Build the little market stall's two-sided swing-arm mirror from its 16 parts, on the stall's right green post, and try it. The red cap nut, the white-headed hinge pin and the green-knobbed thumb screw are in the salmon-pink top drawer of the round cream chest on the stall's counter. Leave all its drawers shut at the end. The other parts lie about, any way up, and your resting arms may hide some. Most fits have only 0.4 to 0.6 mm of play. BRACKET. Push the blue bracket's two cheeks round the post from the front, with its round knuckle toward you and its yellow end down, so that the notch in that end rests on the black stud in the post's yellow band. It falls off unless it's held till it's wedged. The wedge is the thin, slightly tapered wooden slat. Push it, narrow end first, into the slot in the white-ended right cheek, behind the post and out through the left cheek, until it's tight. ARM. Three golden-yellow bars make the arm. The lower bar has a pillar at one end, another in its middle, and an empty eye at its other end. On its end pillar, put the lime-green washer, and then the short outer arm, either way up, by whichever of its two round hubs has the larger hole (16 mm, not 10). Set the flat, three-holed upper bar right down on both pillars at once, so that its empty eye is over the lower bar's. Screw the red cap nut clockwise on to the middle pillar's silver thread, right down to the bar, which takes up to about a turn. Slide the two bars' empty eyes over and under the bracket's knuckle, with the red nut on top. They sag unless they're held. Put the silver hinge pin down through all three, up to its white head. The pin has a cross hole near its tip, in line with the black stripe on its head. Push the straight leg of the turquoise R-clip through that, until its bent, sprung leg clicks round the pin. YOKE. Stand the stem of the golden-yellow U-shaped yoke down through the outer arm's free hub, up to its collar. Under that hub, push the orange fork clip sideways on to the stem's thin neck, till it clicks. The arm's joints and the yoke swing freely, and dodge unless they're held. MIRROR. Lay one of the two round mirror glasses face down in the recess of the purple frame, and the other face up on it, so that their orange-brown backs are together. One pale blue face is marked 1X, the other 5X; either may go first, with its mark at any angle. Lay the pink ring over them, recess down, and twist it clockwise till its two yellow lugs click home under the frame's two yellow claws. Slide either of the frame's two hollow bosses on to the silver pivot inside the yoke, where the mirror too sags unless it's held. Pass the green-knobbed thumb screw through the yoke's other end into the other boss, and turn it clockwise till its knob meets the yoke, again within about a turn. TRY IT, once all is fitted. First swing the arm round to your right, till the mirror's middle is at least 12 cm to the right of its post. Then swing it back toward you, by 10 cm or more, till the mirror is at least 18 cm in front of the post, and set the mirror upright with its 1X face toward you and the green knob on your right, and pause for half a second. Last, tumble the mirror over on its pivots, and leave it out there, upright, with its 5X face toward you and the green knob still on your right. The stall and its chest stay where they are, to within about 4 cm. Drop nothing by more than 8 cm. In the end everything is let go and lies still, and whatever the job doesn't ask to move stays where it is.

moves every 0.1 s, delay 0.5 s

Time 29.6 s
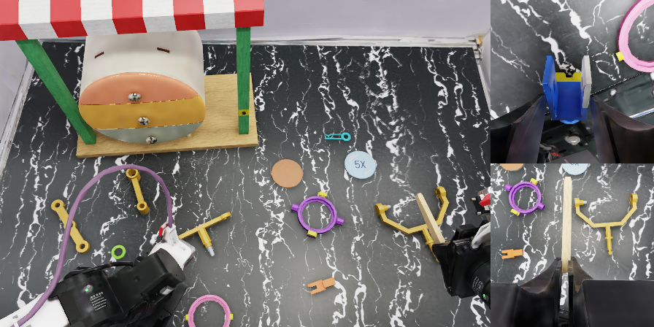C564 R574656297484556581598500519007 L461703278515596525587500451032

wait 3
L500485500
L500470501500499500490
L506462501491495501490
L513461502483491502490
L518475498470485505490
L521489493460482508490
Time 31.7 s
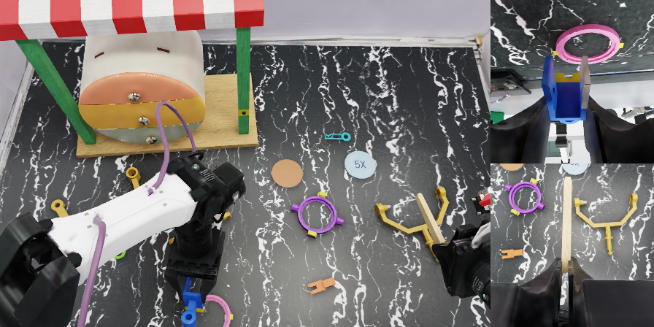C564 R574656297484556581598500519007 L484696286499593463600497491033

L518494496492497500490
L517495496491497501490
L516495495492498501490
L516494495492498500490
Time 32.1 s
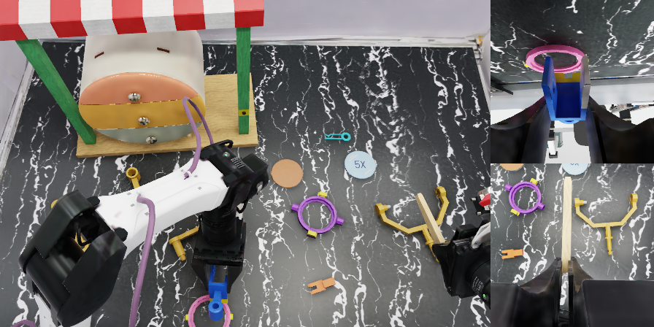C564 R574656297484556581598500519007 L492698290501592460600497495033

L515494495492498500490
L515493495492498500490
L515494495492498500490
L516494495492498501490
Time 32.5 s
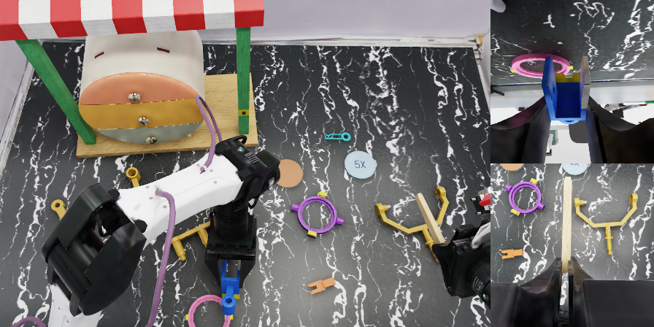C564 R574656297484556581598500519007 L497700292501591458600498497033

L512496493492498500490
L508498491492498500490
L504500489493499500490
L504501490493499500490
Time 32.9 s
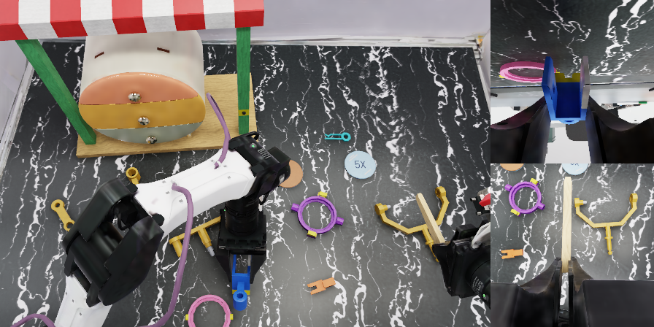C564 R574656297484556581598500519007 L502702294501590457600498498033

L504503490494499500490
L504505491495499499490
L505504491495499498490
L504504491495499498490
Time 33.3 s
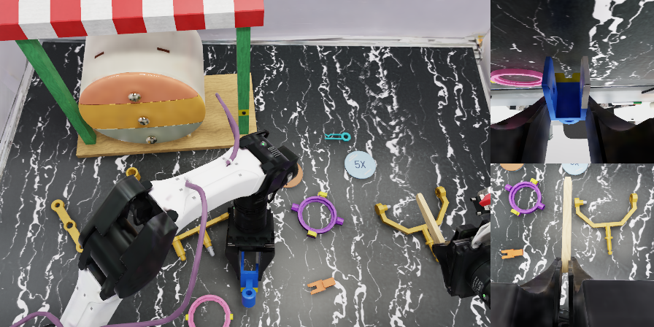C564 R574656297484556581598500519007 L505704295501589455600499499033

L502502489494500499490
L501502489494500499490
L501502489495500500490
L501502489495500500490
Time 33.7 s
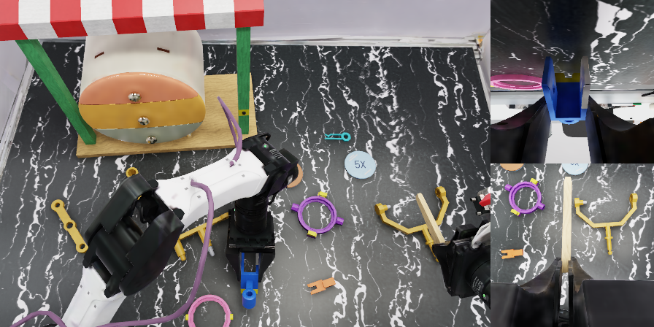C564 R574656297484556581598500519007 L505706295500589455600499499033

L501502490495500500490
L501502490495500500490
L500502490495500500490
L500502492496500500490
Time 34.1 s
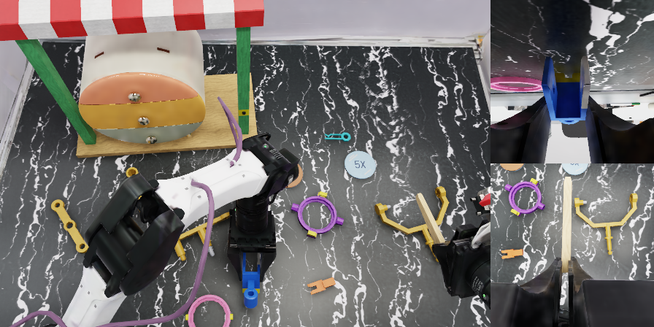C564 R574656297484556581598500519007 L506706295501589454600499500033

L499501495
L499501498
hold
hold
hold
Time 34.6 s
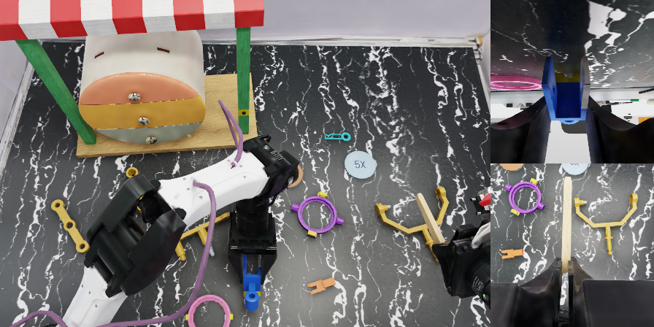C564 R574656297484556581598500519007 L506706293502587451600498500033

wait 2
L499500500500500501528
L499499501500500501528
L499499501500500501527
L500497503
L500490503
L500485503
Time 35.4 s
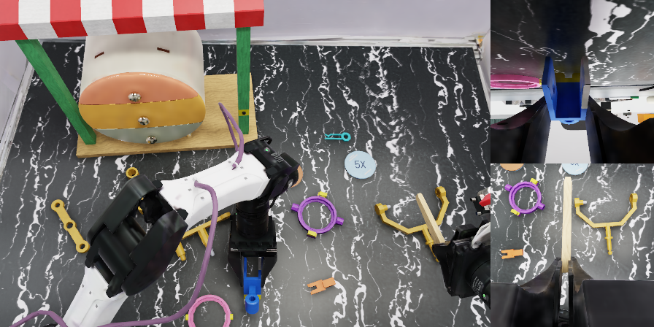C564 R574656297484556581598500519007 L506706293502586450600498501033

L500481503
L500477503
L501473504
L502470505502500498500
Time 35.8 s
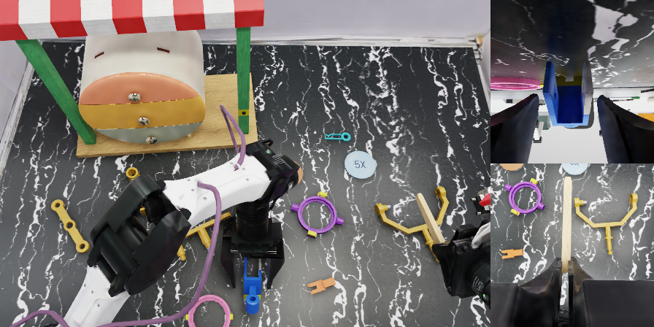C564 R574656297484556581598500519007 L506708292501586449600499500060

L503468505503500497500
L502468505504500498500
L502467504504500498500
L502464505505500497500
L502466505512502500500
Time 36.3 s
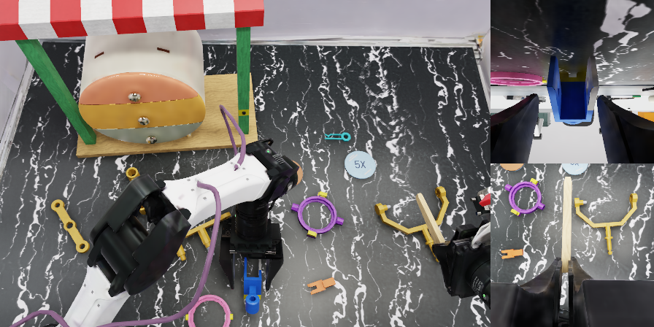C564 R574656297484556581598500519007 L505706292499585447600501500060

L501467505520503502500
L502469505527505505500
L502471506531505506500
L501477508533504506500
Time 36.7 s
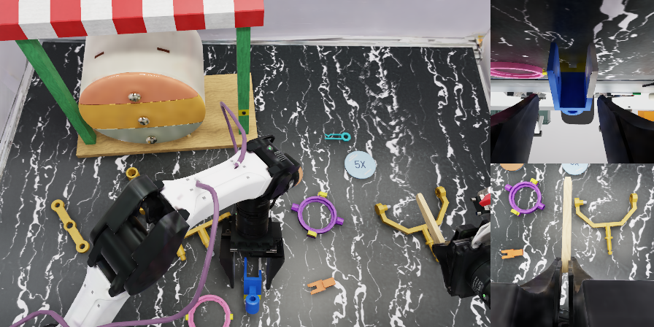C564 R574656297484556581598500519007 L505703291498585447600502500060

L500482511534503506500
L498485512535501504496
L499486514535501502500
L500485515537500499500
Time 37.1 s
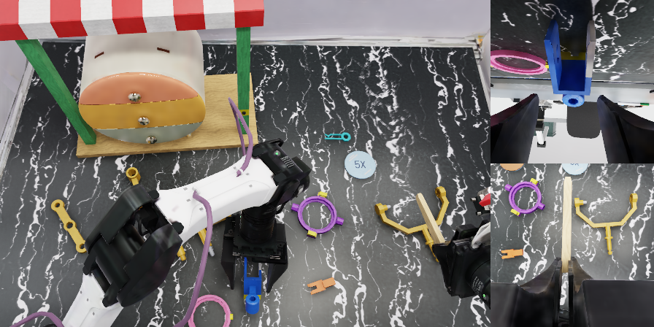C564 R574656297484556581598500519007 L506699289490592461599508493060

L503483517538499496500
L504483517538498494500
L506482518539498492500
L508481519539497489500
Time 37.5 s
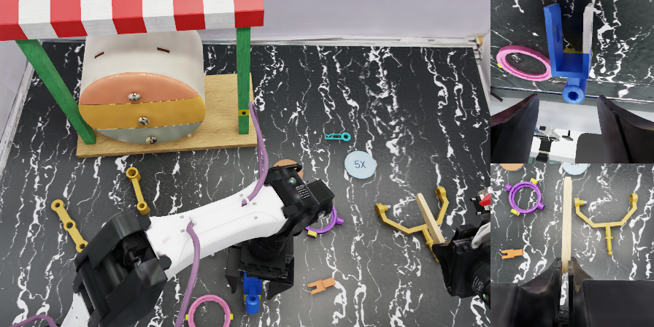C564 R574656297484556581598500519007 L505698287481597487598517489056

L509481519539497487500
L510479520539496484500
L512477520539495481500
L513476520540495479500
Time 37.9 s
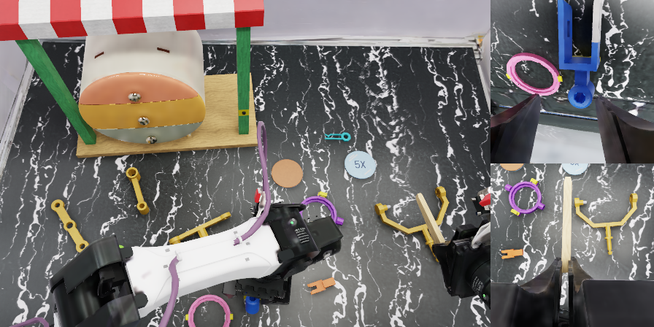C564 R574656297484556581598500519007 L504698285481597515597521490056

L513475520540495478500
L514475520531495481500
L514475521522495484500
L514474521515495487500
